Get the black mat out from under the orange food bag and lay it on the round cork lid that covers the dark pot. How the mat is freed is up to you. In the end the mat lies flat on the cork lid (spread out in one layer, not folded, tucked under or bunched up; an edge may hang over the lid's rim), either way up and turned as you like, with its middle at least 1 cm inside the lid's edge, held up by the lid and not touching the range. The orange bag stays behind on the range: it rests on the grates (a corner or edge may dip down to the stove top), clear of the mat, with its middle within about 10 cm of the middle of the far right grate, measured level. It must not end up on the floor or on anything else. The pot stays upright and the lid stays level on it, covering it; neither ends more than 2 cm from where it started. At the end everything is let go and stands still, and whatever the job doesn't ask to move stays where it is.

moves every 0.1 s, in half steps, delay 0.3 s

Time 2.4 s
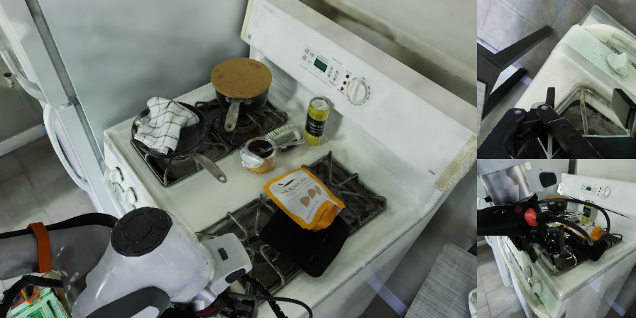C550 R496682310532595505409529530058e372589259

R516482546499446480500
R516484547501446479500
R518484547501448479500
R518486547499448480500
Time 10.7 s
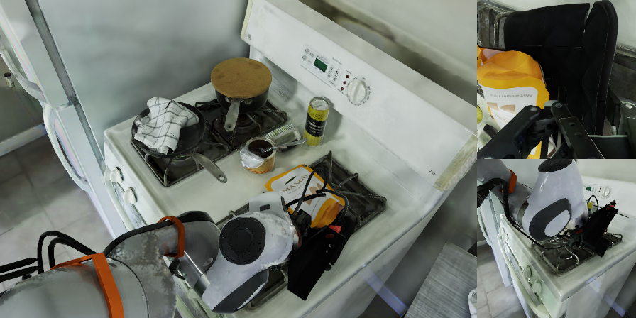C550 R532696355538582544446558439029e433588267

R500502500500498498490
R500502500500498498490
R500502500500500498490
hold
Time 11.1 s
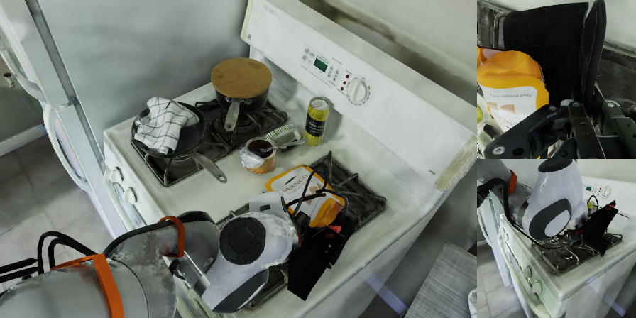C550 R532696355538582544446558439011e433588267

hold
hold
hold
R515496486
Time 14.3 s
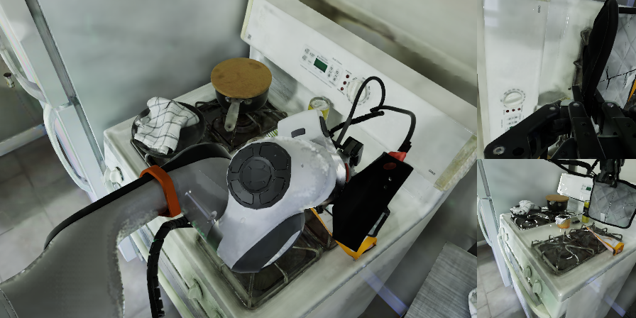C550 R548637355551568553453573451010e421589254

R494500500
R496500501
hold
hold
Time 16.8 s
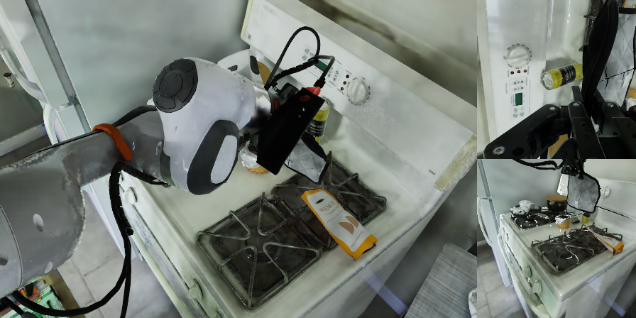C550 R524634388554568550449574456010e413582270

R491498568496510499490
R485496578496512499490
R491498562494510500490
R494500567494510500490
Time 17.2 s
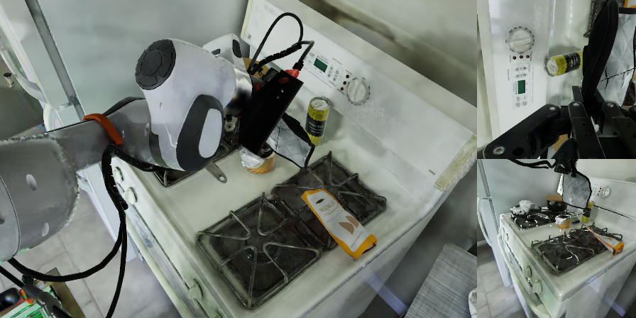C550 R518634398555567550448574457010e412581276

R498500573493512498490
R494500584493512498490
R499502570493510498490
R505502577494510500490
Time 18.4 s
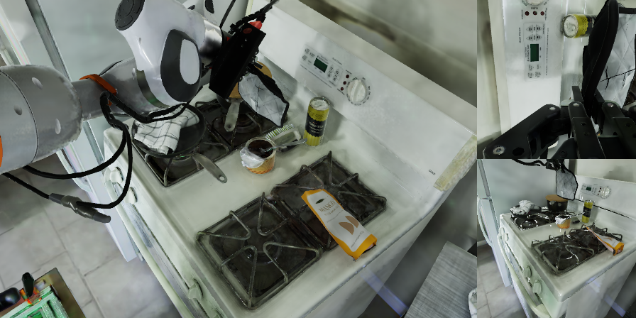C550 R509632429559566547448576460010e413582299

R520506604499494496490
R525504613501492496490
R523506597501492496490
R529508600500492494490
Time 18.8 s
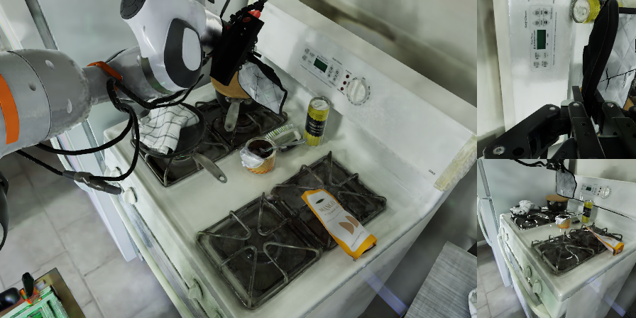C550 R509632440559565549449576460010e414584309

R535508605500492494490
R539508612500492494490
R535508596500492494490
R534512601500492494490
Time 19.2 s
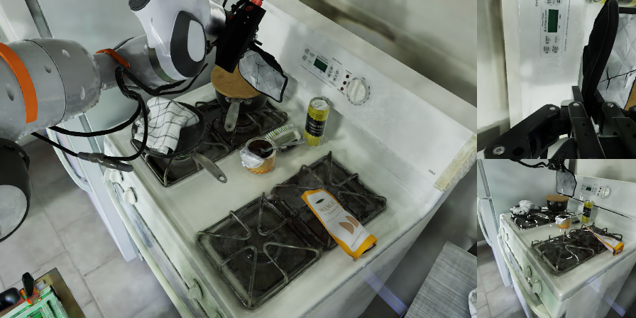C550 R511632452558563552452578460010e415588319

R535512607500492494490
R536510617502490493490
R531510599501492496490
R524518601501492496490
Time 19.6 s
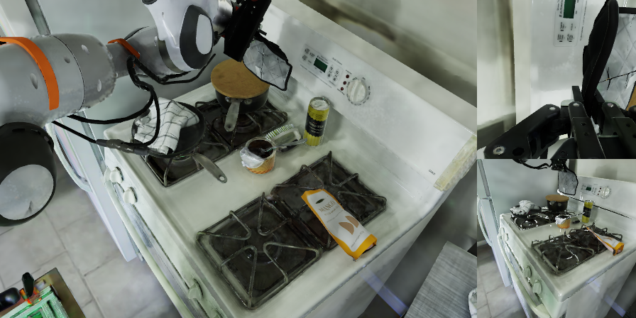C550 R514633463558561554455580460010e418594329

R519524607501492496490
R514526612499490496490
R495540609497492497490
R477552603498494499490
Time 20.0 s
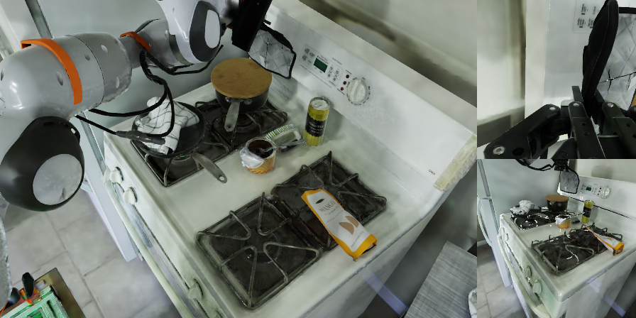C550 R517633475558557558458582461010e422602338

R472550585
R453552551497498503490
R437550518495500505490
R443540502495500505490
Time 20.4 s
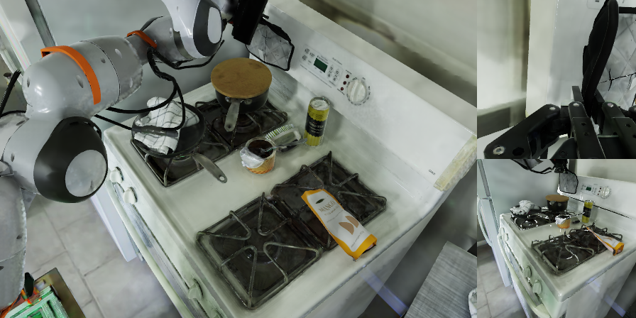C550 R515637487558556559461583459010e424610345

R442538474493502506490e466456473
R439538447491502506490
R448534441491502506490
R438546433490500509490
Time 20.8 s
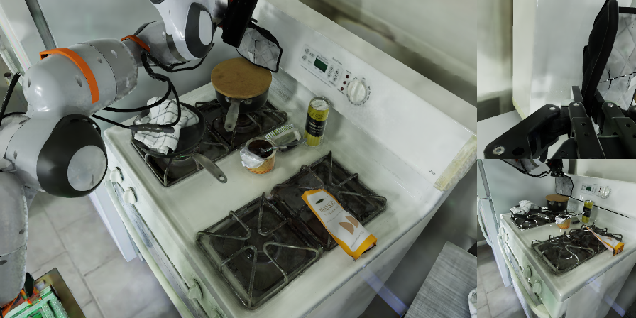C550 R507643490556558559460582458010e421611347

R432554426490500509490
R440552435490500509490
R439558431490500509490
R439560429490500509490
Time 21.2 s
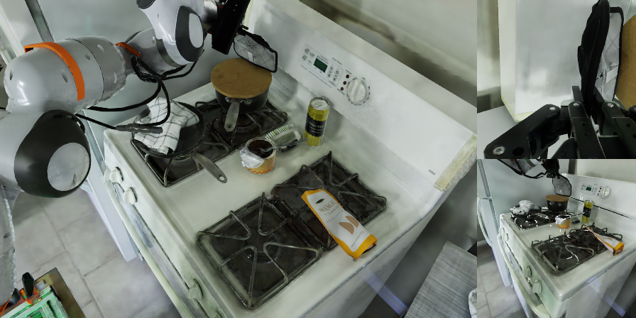C550 R501646484555560558458580457010e418604342

R449552437492500508490
R447560437490500509490
R449564437490500509490
R458554449491500506490
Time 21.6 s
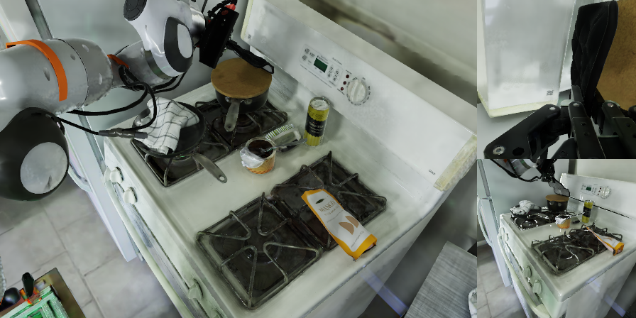C550 R493653476553564555456577453010e414598336

R463554454494500508490
R469550458493500506490
R472550462493500506490
R478540469495500503490
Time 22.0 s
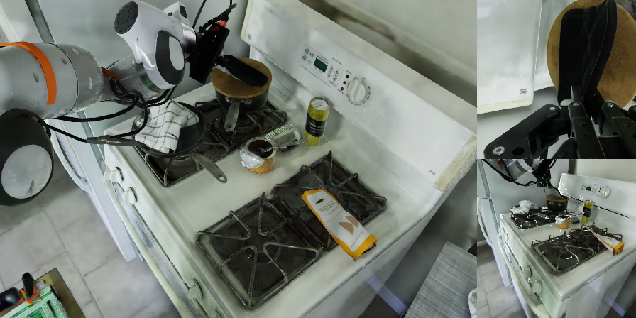C550 R487660470551568553453573451010e412595332

R481534476495502503490
R486530479
R487528483497502503490
R490526484
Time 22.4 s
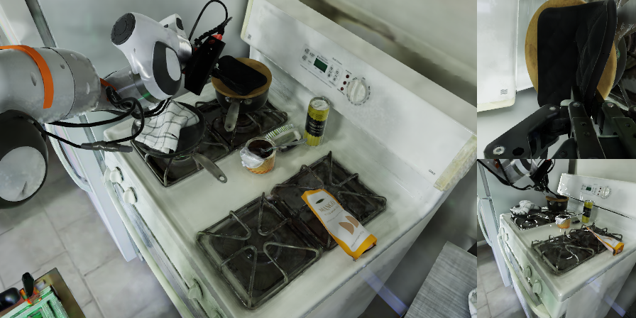C550 R484667466549570552452571449010e411593331

R492524485497500503490
R492522485
R492522485497500503490
R493518487
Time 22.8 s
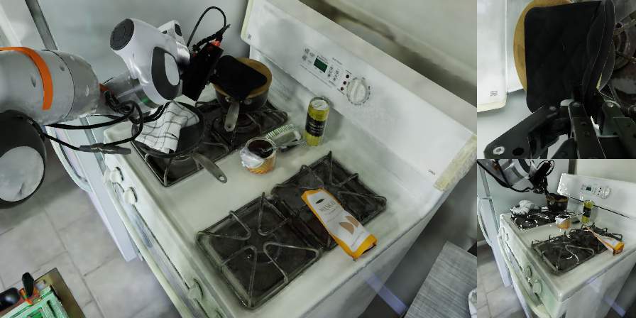C550 R483670464548571551450570448010e410593330

R494512491
R496508493
R496506493
R496506493
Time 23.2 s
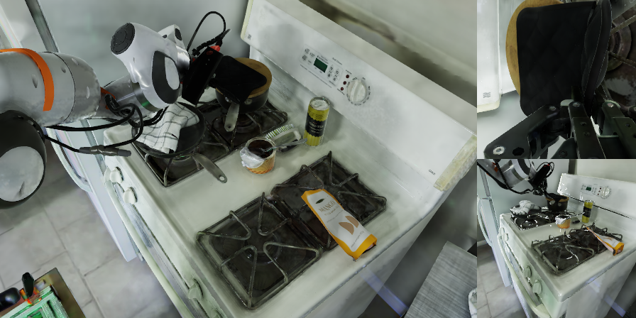C550 R482672464548572550450569448010e410593330

R496506493
R497504495
R497502497
hold
hold
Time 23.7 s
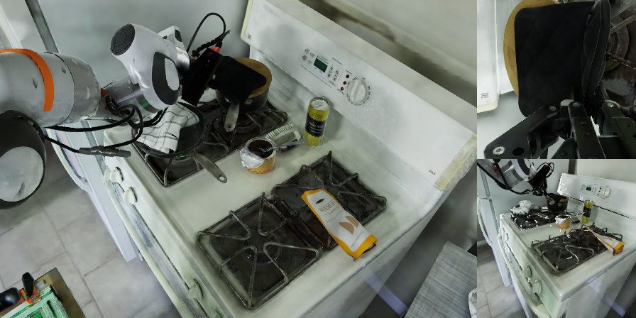C550 R482673463547573550450569448010e410593330

hold
hold
R500500498498500500528
R497500497498500500528
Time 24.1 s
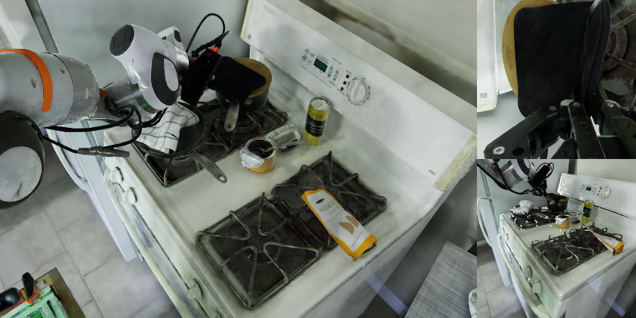C550 R482673463547573550450569448010e410593330

R485494483498500499527
R472488470498500499519
R463466458498500499510
R456448449
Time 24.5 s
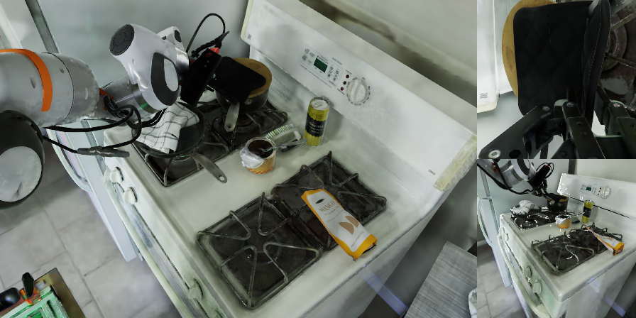C550 R481673463547573550449569448028e409592329

R459424444
R463408443
R465400445
R468396446
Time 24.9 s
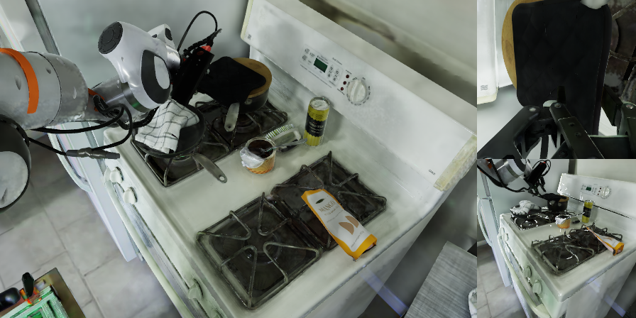C550 R475667458547573550450569447039e408589322

R478428460
R489460474
R496488484
R502502493
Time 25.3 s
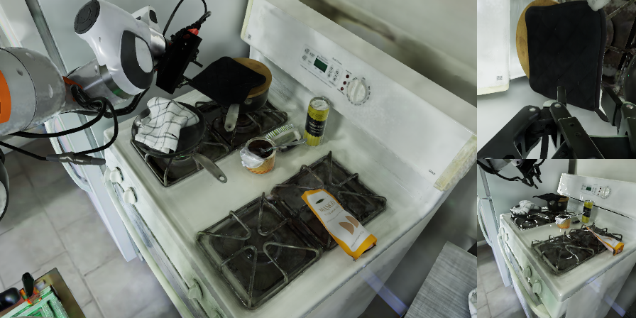C550 R470652452546573550449568448039e408584312

R503504497497500495500
R504498499497500495500
R504496501
R502496501
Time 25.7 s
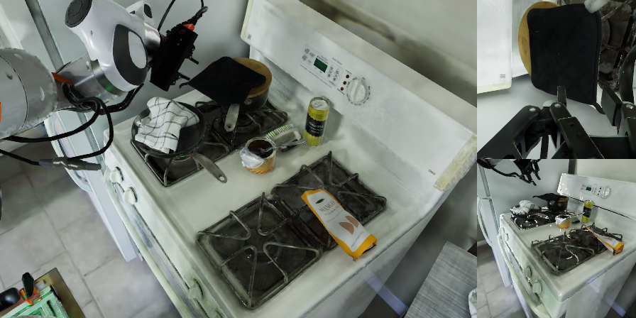C550 R469651450546573550449568447039e408583308

R505494503
R505494503
R507492502
R505494503
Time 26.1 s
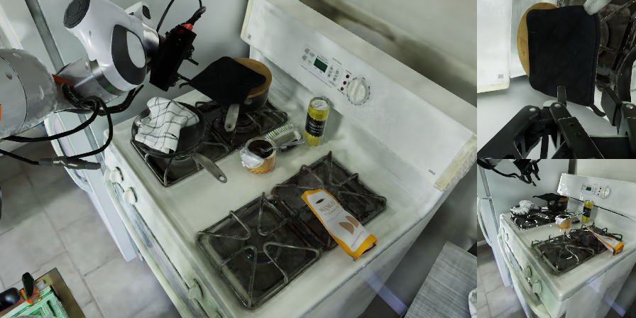C550 R469651450547573549450568446039e408583308

R503496503
R500500502
hold
hold
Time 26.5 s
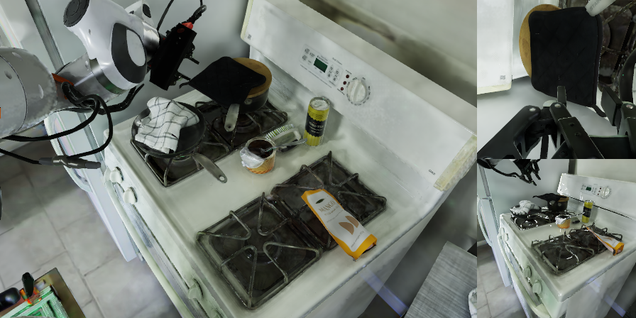C550 R470650450547573549450568447039e408583308

hold
R519502477500502502462
R538502453500502502462
R551500431499502504465
R540500436499500504474
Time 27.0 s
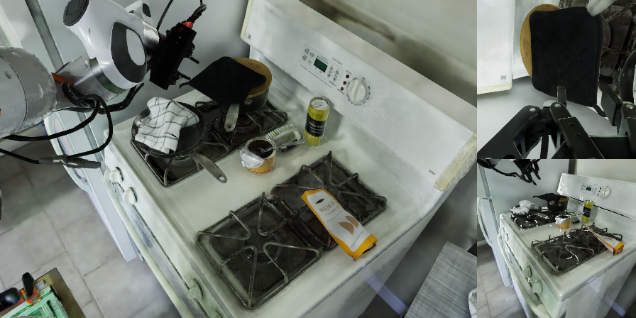C550 R470650450548573549450568447036e408583307

R536500429500498506482
R534502423500496506491
R540506415500496508500
R528506431500494506500
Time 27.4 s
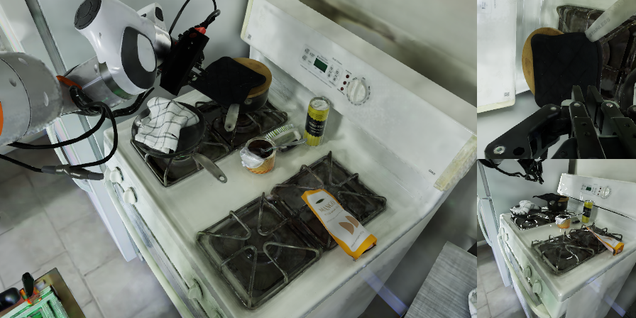C550 R479649442549574547447568449001e410582304

R528506431502494508500
R527506429502494510500
R536506423502494510500
R526506438502492510500
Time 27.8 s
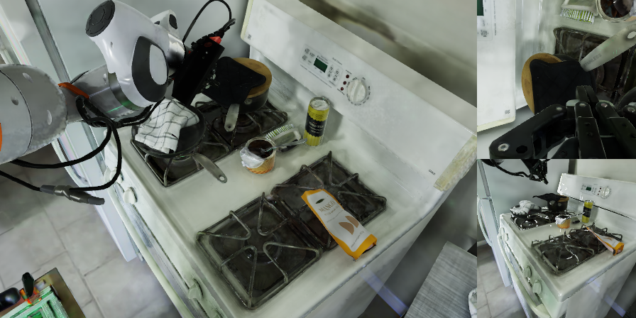C550 R486649432549575545445566449000e411581297

R525506436504492509500
R527508435504494509500
R535508427504494509500
R526508442504494509500
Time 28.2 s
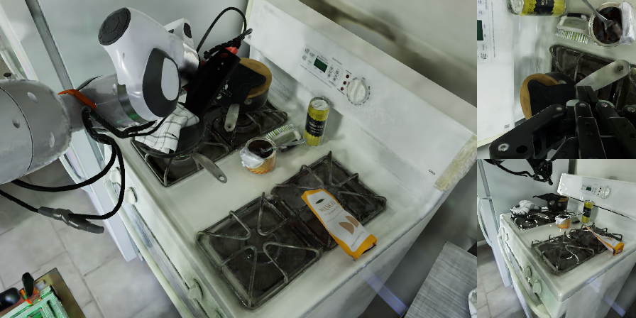C550 R493648422548576544443565449000e413580291

R528508439504494509500
R529508437505494511500
R536510429505494511500
R527510444504494509500
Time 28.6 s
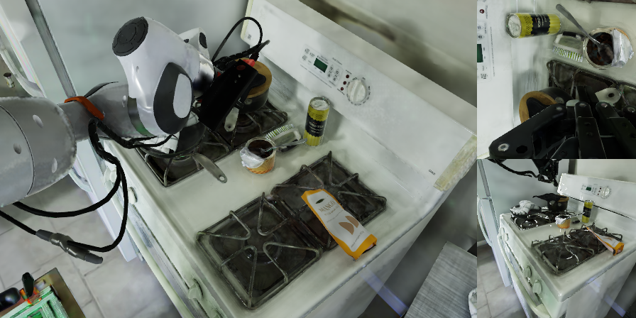C550 R501648412547577543441563450000e414580285

R526512442504494509500
R530514439504494509500
R538516431505496511500
R527514444504496509500
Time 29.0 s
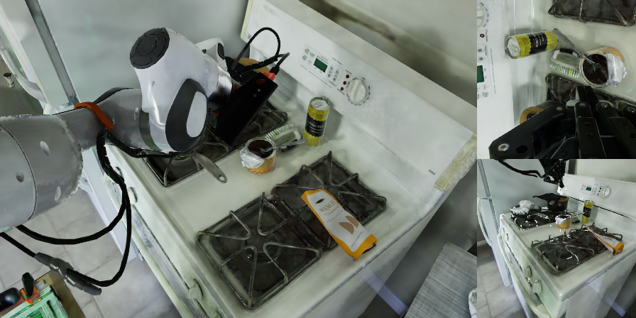C550 R508648403546578542439562451000e415581280

R527516444504494509500
R530518441502494510500
R539520432503494512500
R528518448504494509500
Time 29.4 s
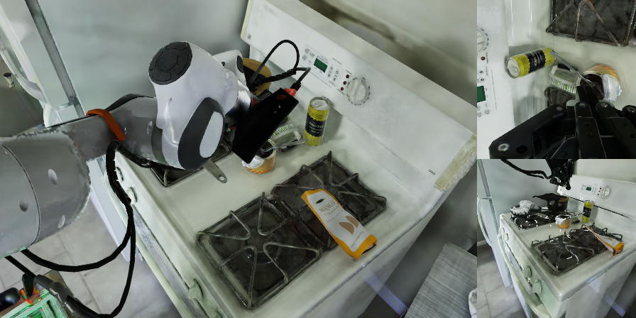C550 R515649394545579542437561452000e416581276

R528518449504494509500
R530520449504492509500
R537522441504492509500
R526518456504492509500
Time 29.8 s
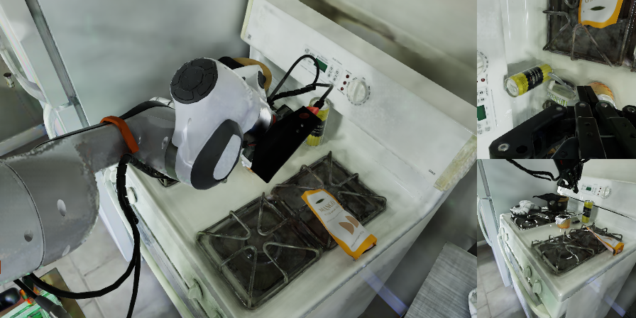C550 R523650384543580541435560452000e417582273

R530518457504492509500e516508482
R534518456504492509500
R545520449504494509500
R536514462504494507500
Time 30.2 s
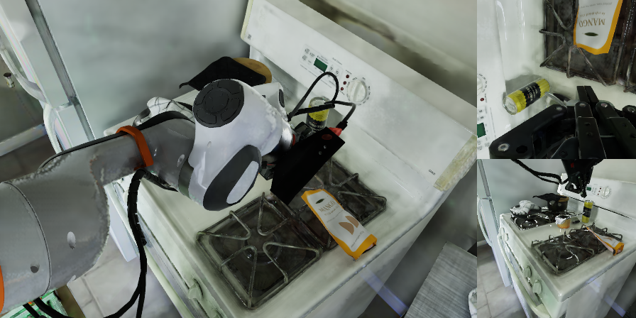C550 R530652374542581541434558452000e418583270

R540516461504494507500
R544516460504494509500
R548520455504494509500
R541516465504494507500
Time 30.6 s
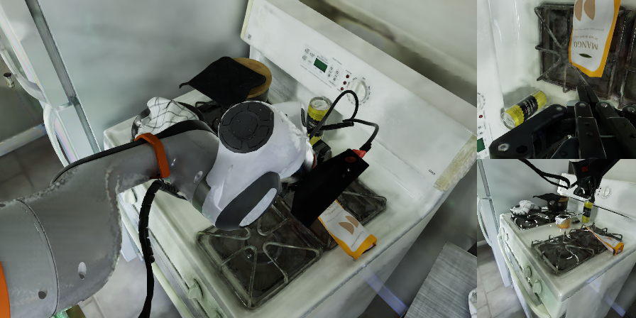C550 R537655366540582541433557453000e420584269

R536514470505494505500
R530512480505494505500
R527512483506494507500
R523512486506494507500
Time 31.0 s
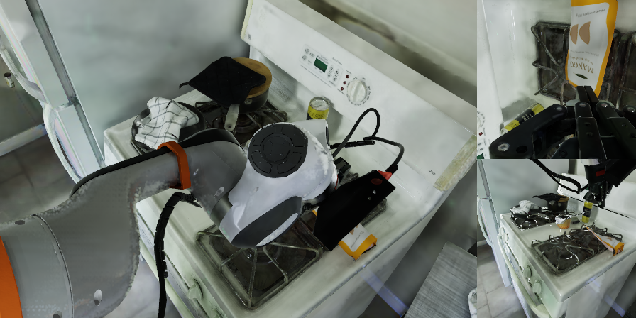C550 R544657357538583540431555453000e423585268

R520510491505494505500
R517508496505494505500
R514508498505492505500
R512506499505492505500
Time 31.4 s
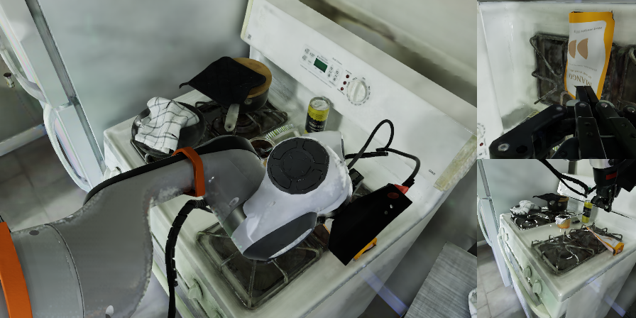C550 R548658353538584540430554453000e425585267

R512506499505494505500
R512506499507494504500
R509506502507494502500
R504506507507492502500
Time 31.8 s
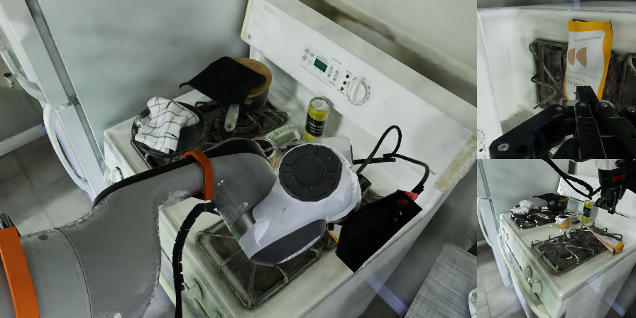C550 R551659350537584539429553453000e426586267

R501504512507492502500
R499504513507492502500
R499504513507494502500
R499504513507494502500
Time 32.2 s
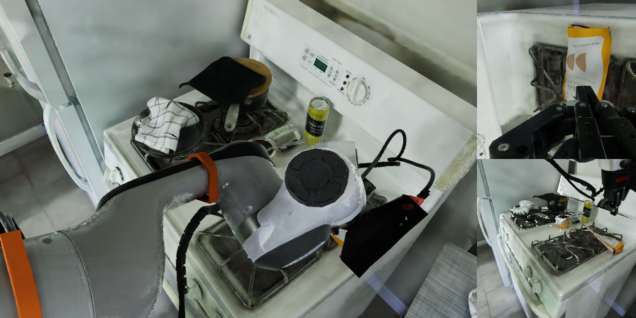C550 R552659349537584539429553453000e427586267

R501502510507494502500
R502500508504496501500
R501498504
hold
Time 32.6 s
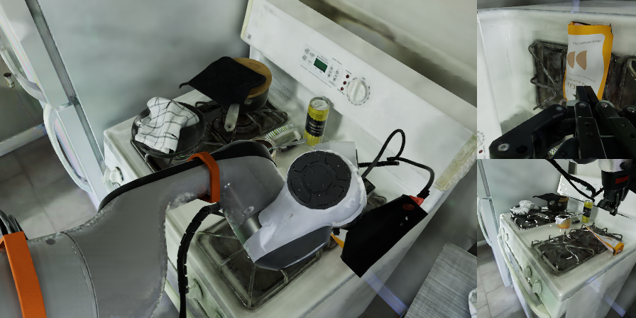C550 R552660350535584541430553452000e427586267

hold
hold
hold
hold
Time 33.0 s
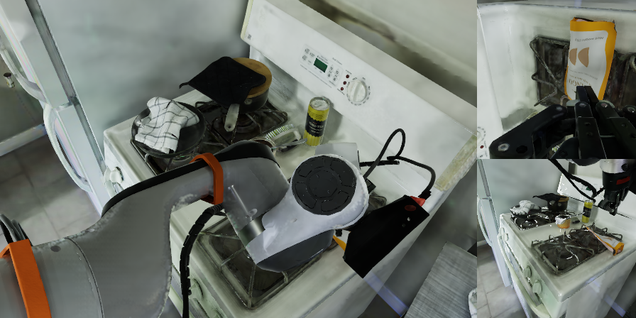C550 R552660351535583543430554452000e428587266

R487526507508504492540
R475552515517510485540
R467564517520512482540
R455578518524514480534
R453576516526514479526
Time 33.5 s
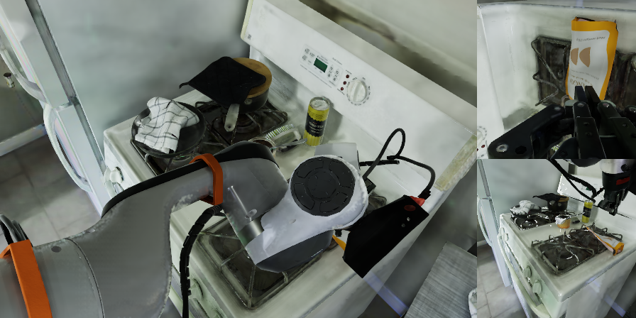C550 R552661352538581545432557454012e428587266

R454572516526514481518
R465554507519512487509
R471544507518510489500
R478534510516510490500
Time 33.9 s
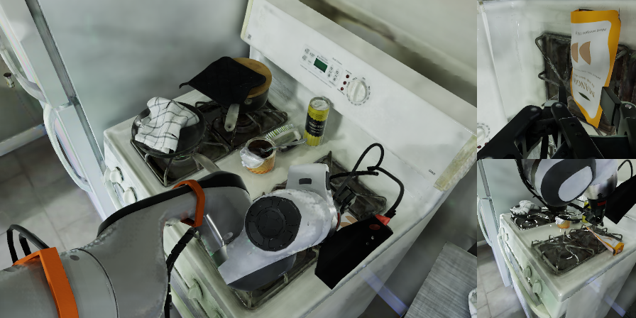C550 R547672355548571551437569464045e428587265

R478532510516510490500
R478530510515508492500
R481526507513506493500
R484520504511506493500
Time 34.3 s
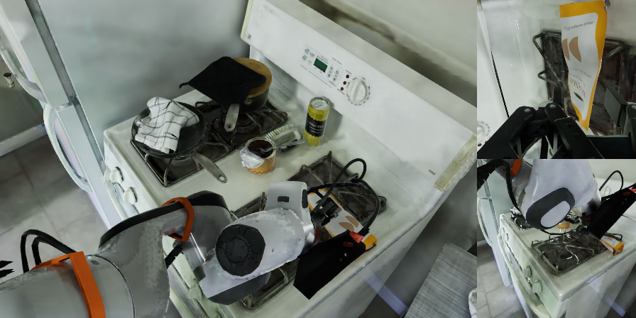C550 R544678356554565553439574471046e431588266

R486516503511506493500
R484516504511506493500
R484516504513506493500
R486512502511504495500
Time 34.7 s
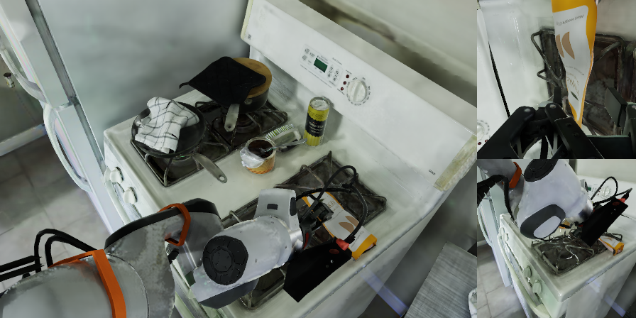C550 R542681357557561554441577475046e434589268

R489506499507504496500
R493500498507502496500
R497496497505502497500
R495498497505502497500
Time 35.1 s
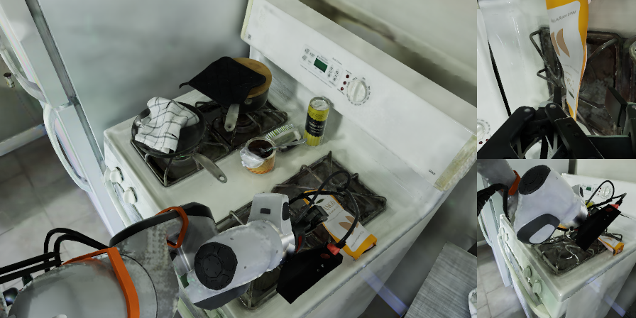C550 R540684358559559555442578478046e436590269

R495498497505502497500
R495498497
hold
hold
